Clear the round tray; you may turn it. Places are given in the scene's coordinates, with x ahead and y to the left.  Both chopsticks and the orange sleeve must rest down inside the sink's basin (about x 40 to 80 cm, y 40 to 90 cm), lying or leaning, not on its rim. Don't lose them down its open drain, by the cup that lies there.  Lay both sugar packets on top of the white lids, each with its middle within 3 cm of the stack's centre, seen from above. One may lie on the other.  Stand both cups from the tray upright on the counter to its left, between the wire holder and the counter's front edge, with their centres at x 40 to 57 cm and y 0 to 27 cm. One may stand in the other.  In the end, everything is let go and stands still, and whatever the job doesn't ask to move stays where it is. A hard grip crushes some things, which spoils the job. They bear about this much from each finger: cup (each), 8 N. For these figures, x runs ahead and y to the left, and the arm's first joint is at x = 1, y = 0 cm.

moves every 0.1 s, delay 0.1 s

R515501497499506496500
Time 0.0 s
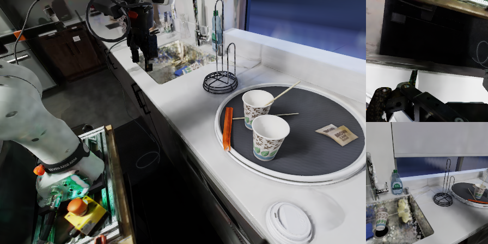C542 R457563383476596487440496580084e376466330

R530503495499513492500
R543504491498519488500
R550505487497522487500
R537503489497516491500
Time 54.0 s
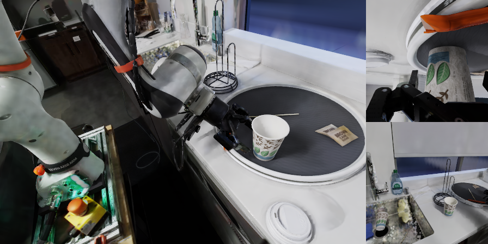C542 R536608335572557460548500587084e430476349

R512500496e507503493
R511500497
R510499498
R511499499
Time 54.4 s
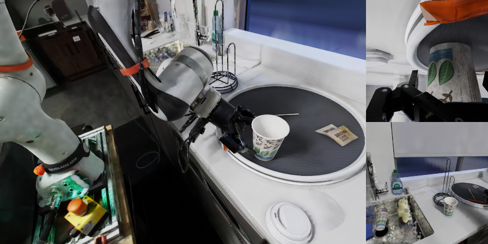C542 R540609332572557460549499587084e432477347

R511499500
R511499499
R509500500
R506500501
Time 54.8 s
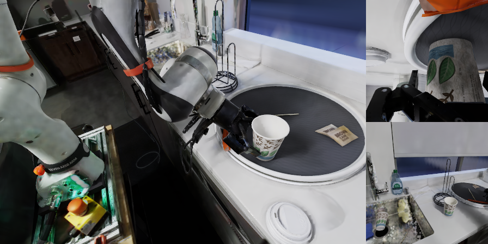C542 R543608331572557460549498587084e434478347

R504499502e502500494
R503499502498498501491e501500494
R502498501498498501491
R502497500498498501494
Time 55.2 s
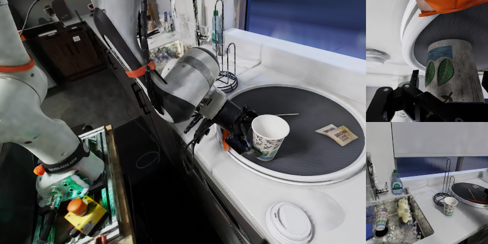C542 R543609331571558461549498587078e435478346

R502497501
R501497502
R500498502
hold
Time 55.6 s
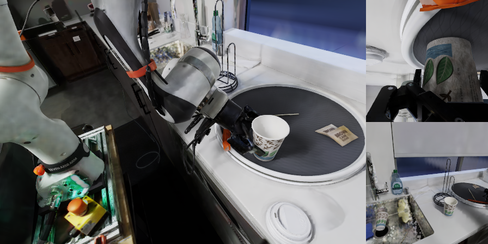C542 R544609332572558461548500588076e435478345

hold
R499498499
R499498499
R499498499
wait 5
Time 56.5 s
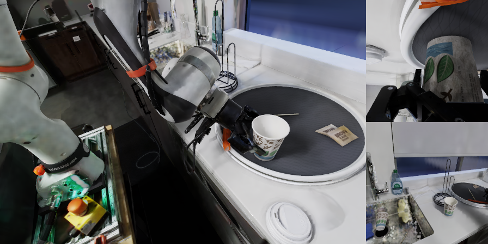C542 R544608332572558461548500588076e435478345

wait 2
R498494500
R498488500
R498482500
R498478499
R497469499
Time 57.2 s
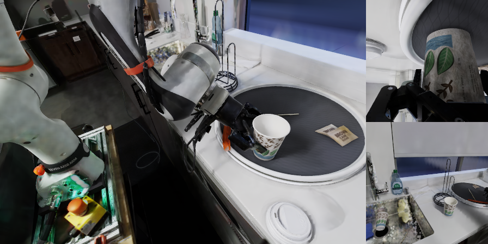C542 R545605332572557461547500588076e432477345

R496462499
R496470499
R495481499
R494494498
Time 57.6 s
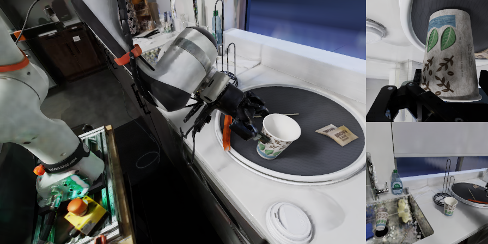C542 R545595332573557461547500588076e427473343

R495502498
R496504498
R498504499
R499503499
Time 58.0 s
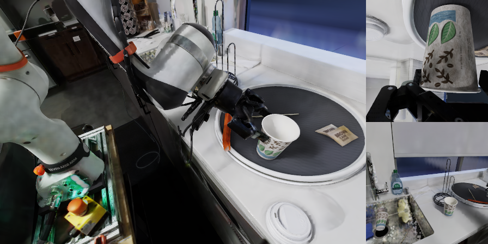C542 R544594332572557461547500588076e425472342

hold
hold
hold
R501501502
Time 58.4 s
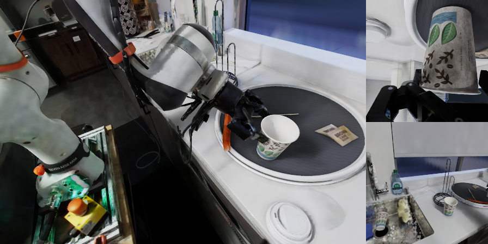C542 R544594331572558461548500588076e425472342

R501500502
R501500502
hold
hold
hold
